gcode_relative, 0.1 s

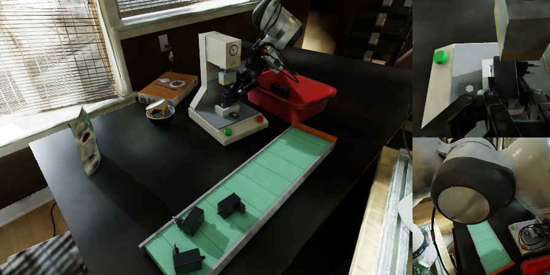R 634 -231 123, 27 72 -64, 93 -36 -1, 28. Camera 191 502 535, 51 -63 -59, -80 -60 -4

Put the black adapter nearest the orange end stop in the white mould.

G91 G1 X0.5 Y0.7 Z-0.1 A0.0 B0.0 C0.0 S0.0
